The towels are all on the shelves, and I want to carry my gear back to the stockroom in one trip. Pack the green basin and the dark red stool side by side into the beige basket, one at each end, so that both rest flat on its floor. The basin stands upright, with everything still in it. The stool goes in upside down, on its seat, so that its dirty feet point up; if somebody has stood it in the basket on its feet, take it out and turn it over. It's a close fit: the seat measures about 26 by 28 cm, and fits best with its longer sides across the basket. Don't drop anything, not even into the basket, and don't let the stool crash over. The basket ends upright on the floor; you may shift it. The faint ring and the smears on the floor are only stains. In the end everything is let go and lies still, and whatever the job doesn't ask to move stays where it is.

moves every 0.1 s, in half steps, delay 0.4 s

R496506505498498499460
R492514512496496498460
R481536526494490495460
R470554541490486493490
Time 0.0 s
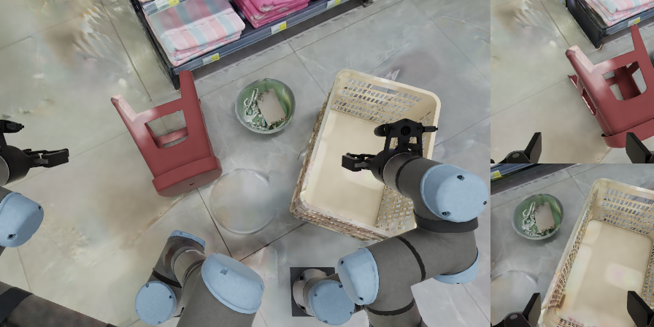C573 R580669307500588548600498503088 L384666309499587550600501500087

R452586559485478490467
R438612575480470486481
R423640592476462484495
R410662606475456482500
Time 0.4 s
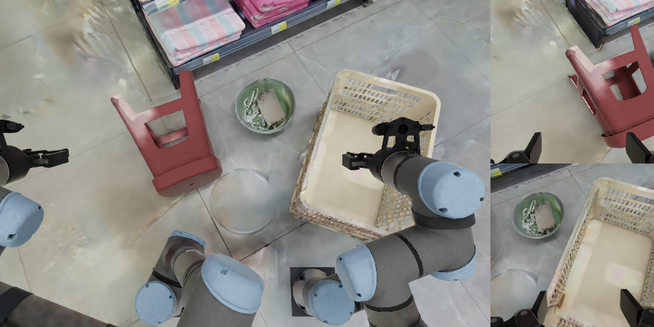C573 R580671309500588547600498505069 L384666309499587550600501500087

R402676613476454480500
R399686616478452481500
R396692617481450480500
R394694616483450481500
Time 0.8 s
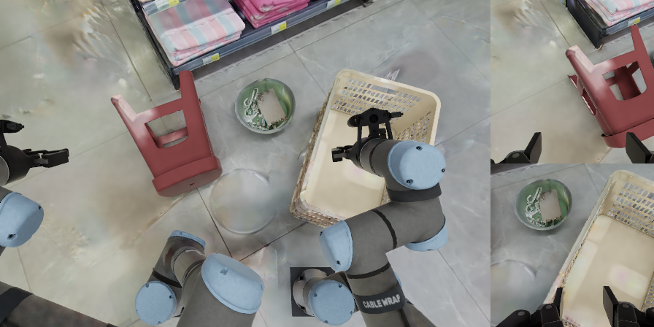C573 R573683317500591540598493516044 L384666309499587550600501500087

R394696616487450481500
R393698613489450481500
R391698612493448481500
R392698610497448483500
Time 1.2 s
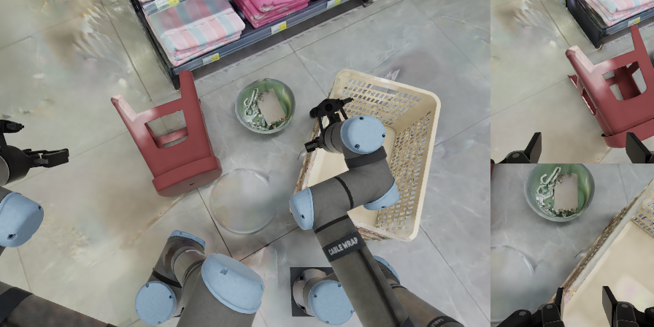C573 R561704331500595532592488536043 L384666309499587550600501500087

R390698610502448481500
R389696609505448480500
R385696607509448476500
R382694604514448471500
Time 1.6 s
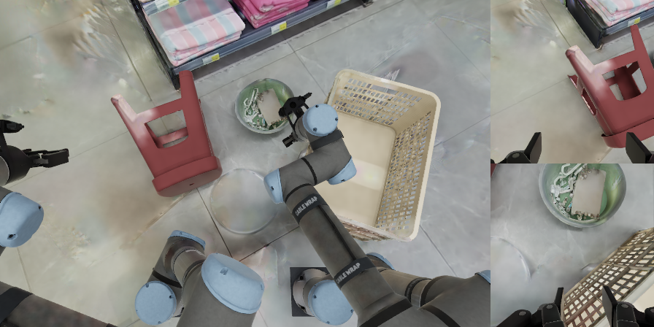C573 R548727345502596527582483555043 L384666309499587550600501500087

R385684594519450465500
R387674584522450462500
R399650567525456461500
R408626554525460461500
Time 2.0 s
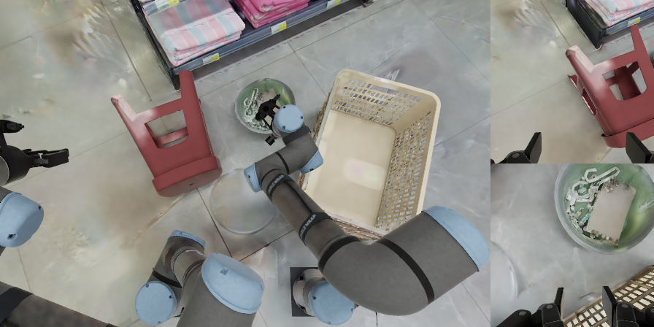C573 R535751359504596529566476571043 L384666309499587550600501500087

R428594539521470466500
R445568527517478473500
R464544516511486481500
R478526509507492490500
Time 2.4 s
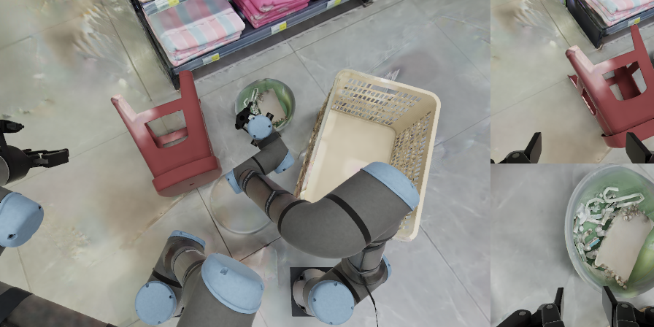C573 R522772369511592539546461580043 L384666309499587550600501500087

R487514505504496495500
R493506501
R496502500
hold
